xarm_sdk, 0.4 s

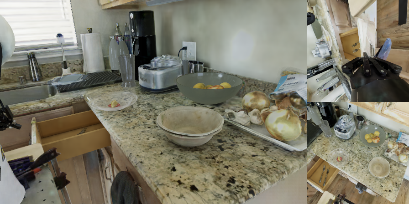R 70 492 -24, 74 -13 -66, -62 21 -75, 0. Camera 108 -485 360, 52 78 -36, 82 -57 -5
arm.set_servo_cartesian([70.2, 492.0, -23.6, -131.1, 4.3, -103.9])
arm.set_gripper_position(0)

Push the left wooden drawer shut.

arm.set_servo_cartesian([100.6, 498.8, -85.9, -124.7, -0.4, -95.5])
arm.set_gripper_position(3)
